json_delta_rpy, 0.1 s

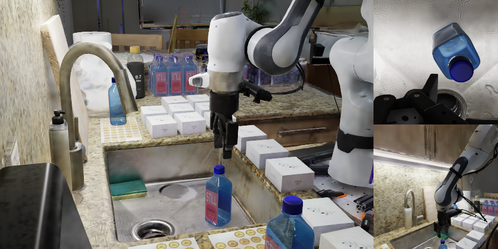R 396 -72 59, 1 1 -100, 17 98 1, 64. Camera 875 772 459, -39 -87 -32, -91 41 0

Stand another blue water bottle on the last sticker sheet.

{"arm": {"grip": 0.76}}
